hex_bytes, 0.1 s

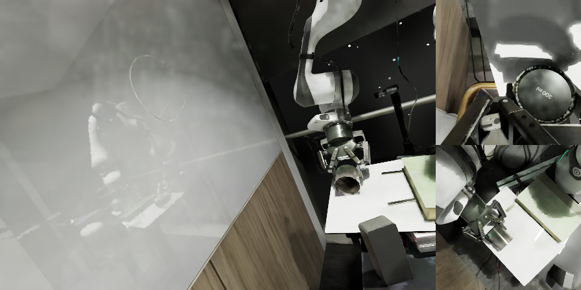R 249 364 590, -41 68 -61, 83 1 -55, 61. Camera 445, -9 18 98, 90 43 0

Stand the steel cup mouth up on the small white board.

800800800800800800C1B
